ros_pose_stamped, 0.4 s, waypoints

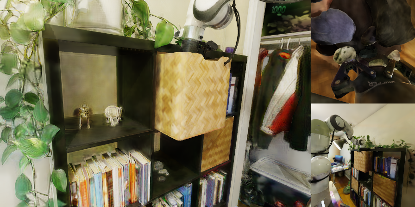R 596 139 222, 14 9 -99, -74 67 -4, 88. Camera 75 690 257, 77 -60 -19, -61 -79 3
pose: {position: {x: 0.5965, y: 0.1395, z: 0.2219}, orientation: {x: -0.409, y: 0.909, z: 0.014, w: 0.084}}
gripper: {position: 0.0883}

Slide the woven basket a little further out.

pose: {position: {x: 0.5929, y: 0.1395, z: 0.2117}, orientation: {x: -0.412, y: 0.904, z: -0.008, w: 0.110}}
gripper: {position: 0.0885}
